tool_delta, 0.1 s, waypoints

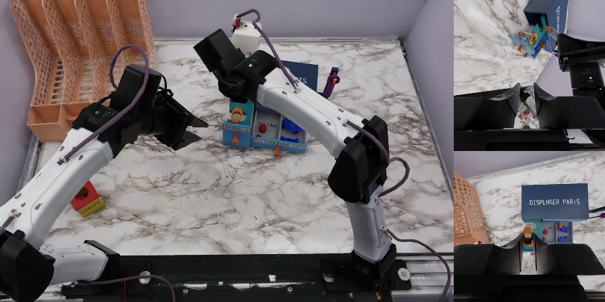R 32 706 597, 11 61 78, 99 2 -16, 21. L -63 686 448, 49 71 51, 49 -71 51, 32. Camera 917, 1 87 50, 100 -1 0

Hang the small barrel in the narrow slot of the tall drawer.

R493502507498498499479 L500501501500500500501
